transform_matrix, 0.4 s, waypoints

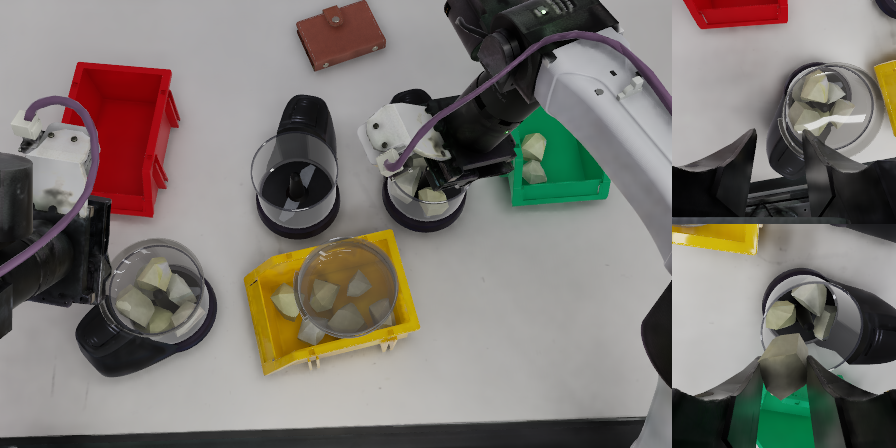R 343 -113 144, -9 39 -91, 93 37 6, 36. L 230 263 172, 57 -10 -81, -18 -98 0, 40. Camera -1 13 868, 36 0 -93, -1 -100 0
right matrix: -0.367 0.926 -0.095 0.343 0.841 0.373 0.393 -0.113 0.399 0.064 -0.915 0.144; gripper: 0.036
left matrix: 0.801 -0.180 0.571 0.230 -0.146 -0.984 -0.104 0.263 0.580 0.000 -0.814 0.172; gripper: 0.040

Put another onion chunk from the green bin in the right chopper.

right matrix: -0.374 0.923 -0.093 0.350 0.834 0.378 0.401 -0.106 0.405 0.072 -0.911 0.139; gripper: 0.031
left matrix: 0.802 -0.179 0.571 0.230 -0.144 -0.984 -0.106 0.262 0.580 0.003 -0.814 0.172
